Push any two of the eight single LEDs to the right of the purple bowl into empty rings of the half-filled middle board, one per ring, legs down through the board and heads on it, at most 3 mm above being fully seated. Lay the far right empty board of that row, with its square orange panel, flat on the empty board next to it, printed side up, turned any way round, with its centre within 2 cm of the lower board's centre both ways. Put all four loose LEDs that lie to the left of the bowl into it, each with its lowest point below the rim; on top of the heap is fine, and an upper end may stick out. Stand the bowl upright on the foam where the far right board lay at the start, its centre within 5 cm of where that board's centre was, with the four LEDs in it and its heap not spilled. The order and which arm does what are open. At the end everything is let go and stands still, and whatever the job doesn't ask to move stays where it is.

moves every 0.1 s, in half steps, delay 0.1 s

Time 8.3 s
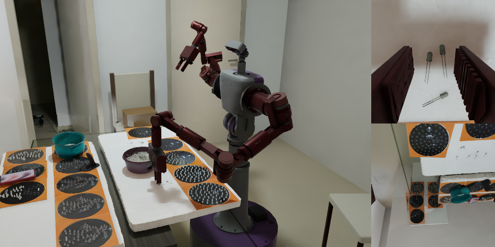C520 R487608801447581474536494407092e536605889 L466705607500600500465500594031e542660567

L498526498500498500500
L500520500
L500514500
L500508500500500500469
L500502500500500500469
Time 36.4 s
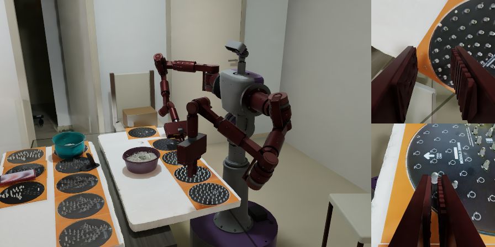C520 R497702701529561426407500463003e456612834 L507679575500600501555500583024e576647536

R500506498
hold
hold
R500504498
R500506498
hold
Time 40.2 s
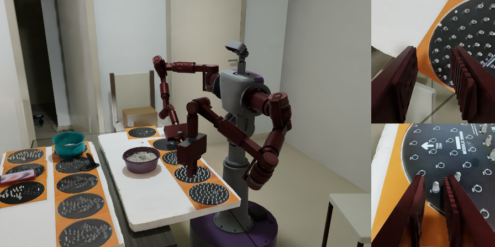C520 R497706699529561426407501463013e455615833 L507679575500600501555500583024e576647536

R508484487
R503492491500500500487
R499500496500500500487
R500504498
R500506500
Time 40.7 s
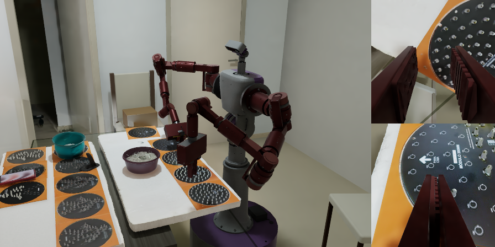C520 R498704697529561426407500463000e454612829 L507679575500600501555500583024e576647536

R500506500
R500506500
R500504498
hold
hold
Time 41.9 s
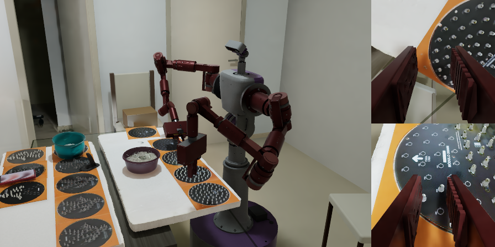C520 R493700699523560424407492465029e456608834 L507679575500600501555500583024e576647536

R391454526475510557540
R389458537475510559539
R386460545476508561518
R388468559477506557500e552526591
R396472568479502554500e553528585
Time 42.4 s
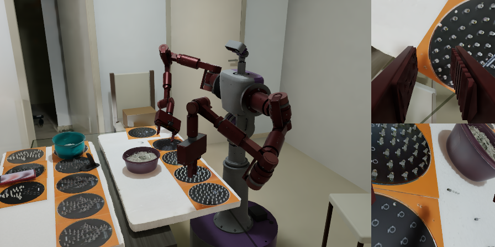C520 R466688709489544411423439480091e465596846 L507679575500600501555500583024e576647536

R400480581483500554500
R407482588484498551500
R416486593487496545500
R423490600490494540500
R431490607494492539500
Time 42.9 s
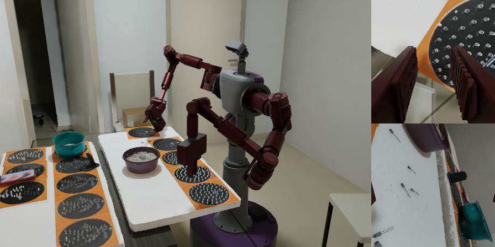C520 R440684731475520405460409491091e476598860 L507679575500600501555500583024e576647536

R437494612496492535500
R446496612499490529500
R453498617500488526500e507492505
R457498619504486524500e502492502
R466500623507484519500
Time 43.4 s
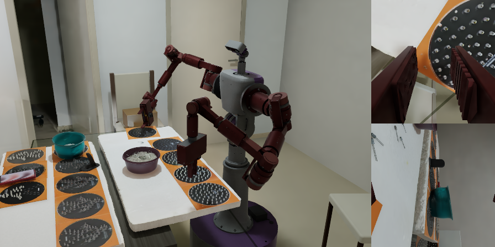C520 R425682762480511403489401491091e480596864 L507679575500600501555500583024e576647536

R474500622509484517500
R478502623511484514500
R483502620512482510500
R489502617513482506500
R496502586511486504500
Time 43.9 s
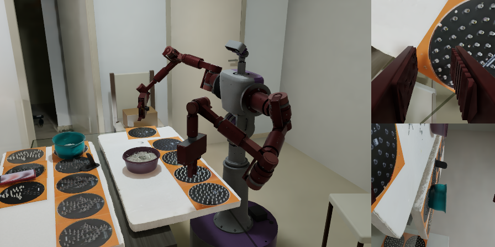C520 R419681794494518402505402482091e480596864 L507679575500600501555500583024e576647536

R499502555509490503500
R500500524
R499500506
hold
hold
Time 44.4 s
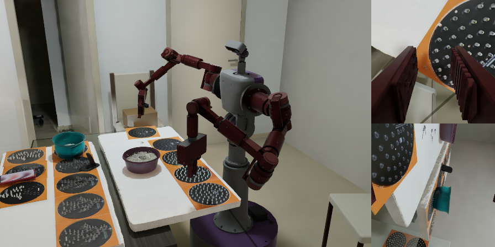C520 R418681805499523403508403477091e478598863 L507679575500600501555500583024e576647536

R502516500
R502532498500502498500
R503558495
R505578495
R507574493
R506558487
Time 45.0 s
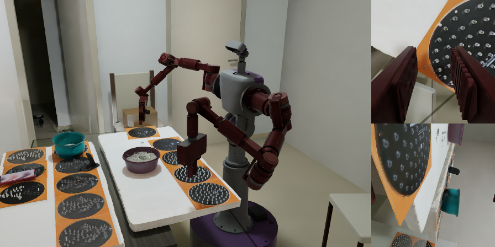C520 R419695804499523403506403477091e474605861 L507679575500600501555500583024e576647536

R509532470
R513512455
R513500453
R511498458
R506498475498500500460
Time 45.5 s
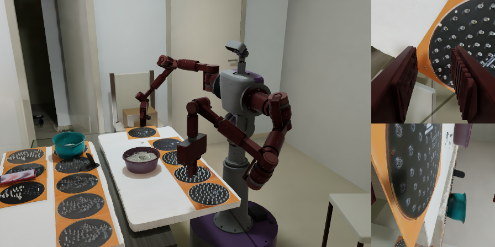C520 R421701796499524403506403476091e472608858 L507679575500600501555500583024e576647536

R500498490498500500460
R500498500500500500460
R499494504500500500460
R499492506500500500460
R499494506500500500476
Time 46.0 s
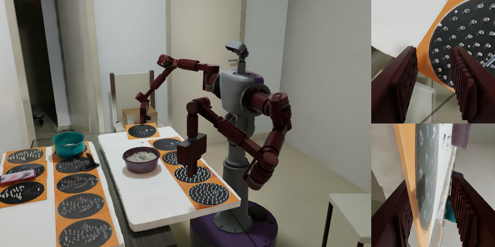C520 R423701792499523403506403477024e472607858 L507679575500600501555500583024e576647536

R499494504
R499494504
R499494504
R498496502
hold
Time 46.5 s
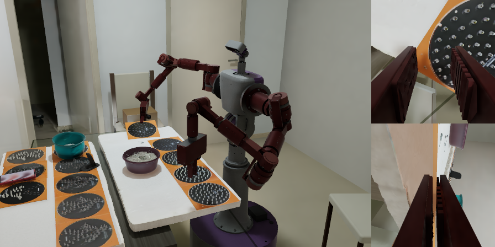C520 R422699793499522403506403478001e472605859 L507679575500600501555500583024e576647536

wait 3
R500490502
R500480500
R507464491
R517454481502498502499
R539460453505496503499
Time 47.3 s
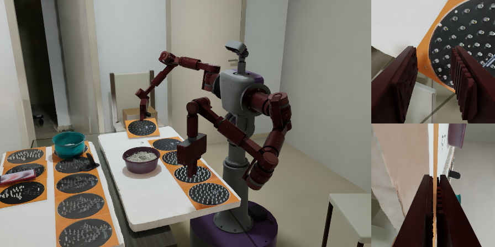C520 R423694793499524403506403476001e475601860 L507679575500600501555500583024e576647536

R557474430505496503499
R569482418505496503499
R575488415507494503499
R574486411507494503499
R574486411507494503499
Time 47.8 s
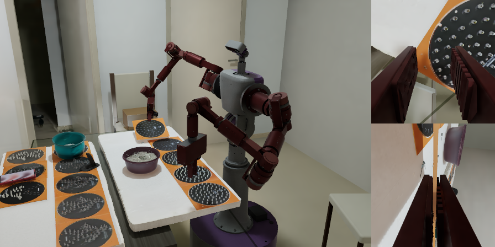C520 R440689774502529404509405471001e482589863 L507679575500600501555500583024e576647536

R576488410507494503499e501462480
R576490410507494503499e496466476
R573492415507494503499
R566494422507494503499
R549506443504496501499
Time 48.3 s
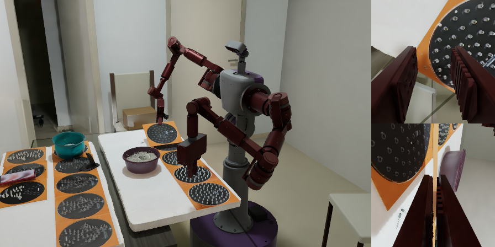C520 R459687751506535407513407466001e482581859 L507679575500600501555500583024e576647536

R531520465
R515520483
R505516495
R500510500
Re495496493
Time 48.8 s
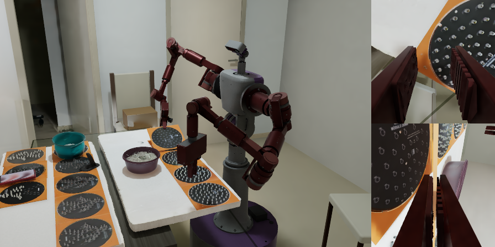C520 R466690744508536407514407465001e479583857 L507679575500600501555500583024e576647536

Re497494492
hold
hold
hold
R500502500
R500504500
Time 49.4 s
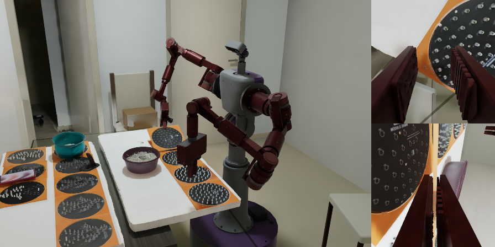C520 R466690743508536407514407465001e478583856 L507679575500600501555500583024e576647536

R500508500502498502540
R502510500506496499540
R502512500514494498540
R500512500522492496519
R500510500526492496505
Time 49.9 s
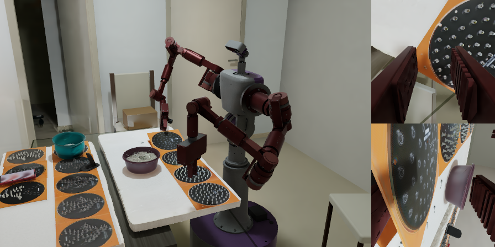C520 R466692744510541409513409461054e476581852 L507679575500600501555500583024e576647536

R500510500526490496500
R502514500526492500500
R504518497527496502500
R497522496527498506500
R499524496528500508500
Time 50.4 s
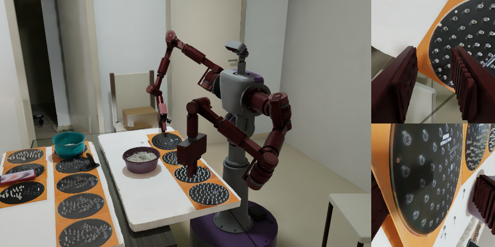C520 R465696743517561422515421441059e474565833 L507679575500600501555500583024e576647536

R500520498525500506500
R500518500523500504500e506462414
R498512511517498503500e508470436
R495506521511498502500
R492502528507500503500
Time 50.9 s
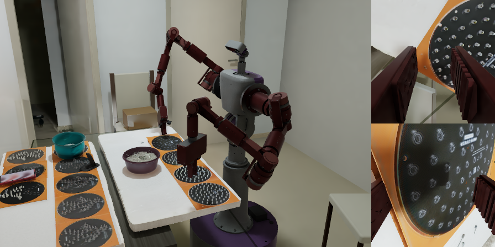C520 R465701744513577438518437425059e475555813 L507679575500600501555500583024e576647536

R492500528
R496500523
R497502517
R497500509
hold
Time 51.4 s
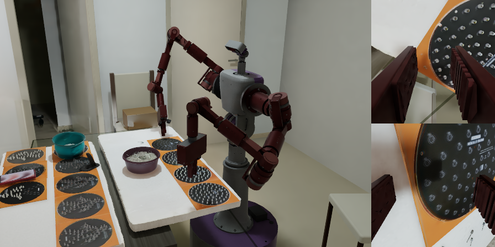C520 R464701750513579440518438423059e476554814 L507679575500600501555500583024e576647536

hold
hold
R500492502
R498484502
R487472484504498497469
R478464467505496495468
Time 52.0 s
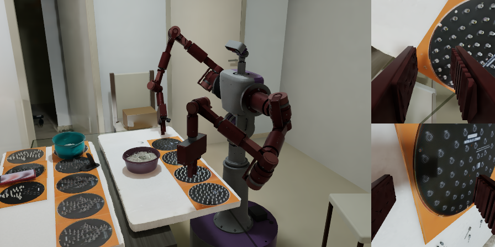C520 R464699750513579440518439423049e478552812 L507679575500600501555500583024e576647536

R467470435508494497488
R459476410511494494500
R458480395515492495500
R460486395518492501500
R466486390521494503500
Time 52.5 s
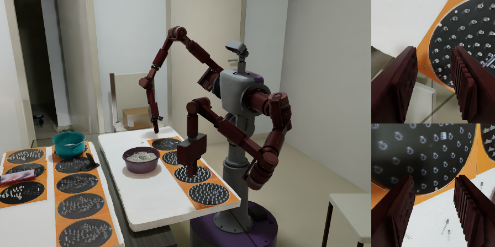C520 R454692733519583448518445419029e481548787 L507679575500600501555500583024e576647536

R470486391523496504500
R468486390522496509500
R472488391522498509500
R474488391520500511500e539528415
R473488389518502513500e510524460
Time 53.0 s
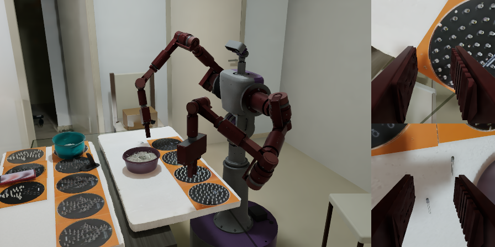C520 R445687700515593467522464409029e494553750 L507679575500600501555500583024e576647536

R474486393514504514500
R473486397510506513500
R482490426508506509500
R490494453505502505500
R496496478
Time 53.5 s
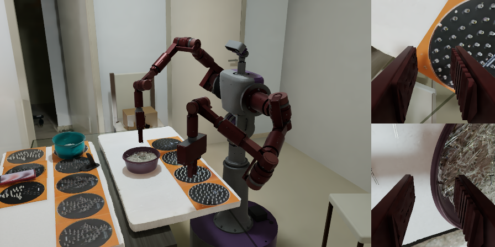C520 R438683675504597477519477405029e493559743 L507679575500600501555500583024e576647536

R501500494
hold
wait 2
R498510500
R496520501498502500500
R496530499
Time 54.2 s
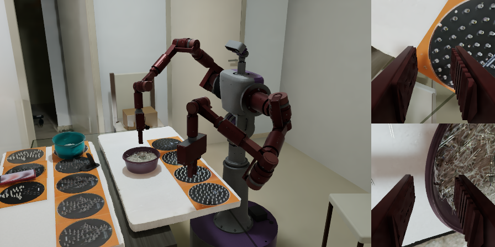C520 R438684674503597477519477405029e491560743 L507679575500600501555500583024e576647536

R498534498e466518516
R499534496e462520518
R501532494
R501526494
R501518496
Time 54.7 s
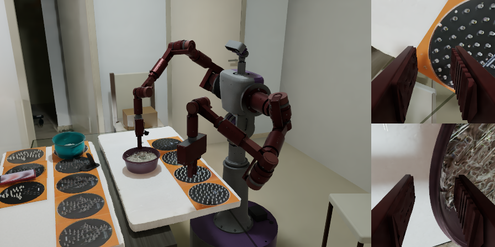C520 R437693673503597477519477405029e485564745 L507679575500600501555500583024e576647536

R500510498500500500471e480508513
R500502500500500500471e482504515
R500500500500500498493
hold
hold
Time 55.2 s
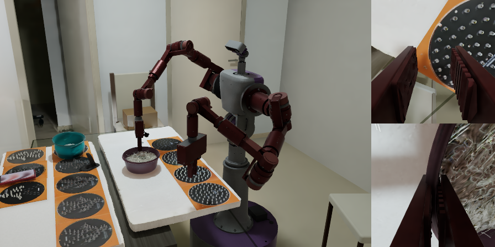C520 R437694672503597477519476405003e483566746 L507679575500600501555500583024e576647536

hold
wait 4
R500492500
R500486500498500500498
R499472504
R499458508496500501498e489478542
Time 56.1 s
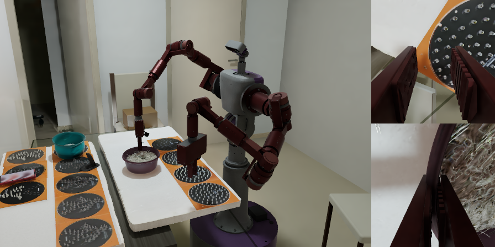C520 R437693673504597477518476404003e483565747 L507679575500600501555500583024e576647536

R495462531e482472562
R490466552496500499498
R487478581
R485490604
R484496614
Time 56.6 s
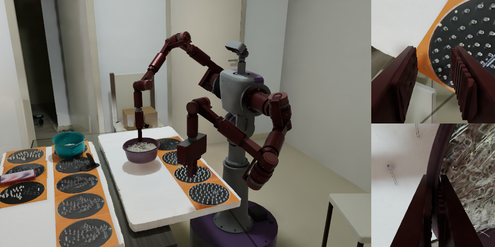C520 R436685687504597474518474405003e480558762 L507679575500600501555500583024e576647536

R484498614
R483498616
R482498614e507474566
R482498614e510476561
R482496614
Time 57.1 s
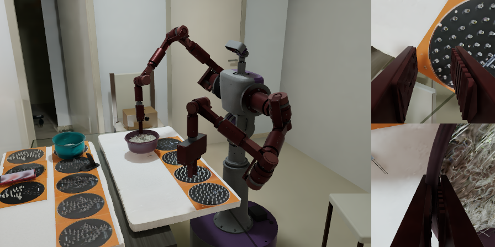C520 R432686718505597475518474405003e479551783 L507679575500600501555500583024e576647536

R485498616
R484500614
R482498614
R484498614e512492561
R485498616e515492554
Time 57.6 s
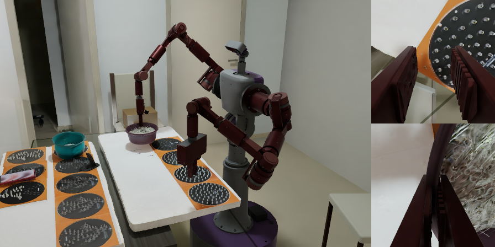C520 R428686749505597474518474405003e481549803 L507679575500600501555500583024e576647536

R484498614
R484500614
R484500614
R485502606
R486506598e507508541
